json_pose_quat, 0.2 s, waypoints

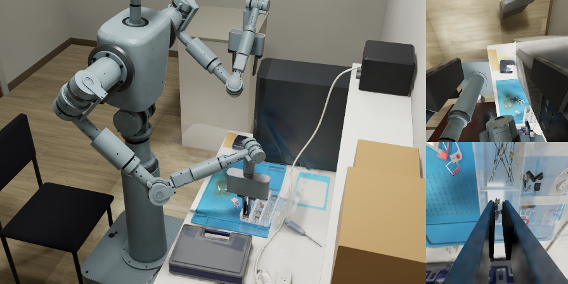R 467 -96 26, 0 0 -100, 100 1 0, 8. L 267 484 313, -3 -2 -100, 100 -3 -3, 88. Camera 836 -1473 1315, -28 77 -56, 94 34 0
{"right": {"position": [0.467, -0.096, 0.026], "rotation": [0.002, 0.705, 0.709, 0.000], "gripper": 0.008}, "left": {"position": [0.267, 0.484, 0.313], "rotation": [0.004, -0.718, -0.696, 0.018], "gripper": 0.088}}

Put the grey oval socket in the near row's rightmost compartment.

{"right": {"gripper": 0.019}, "left": {"position": [0.267, 0.484, 0.312]}}
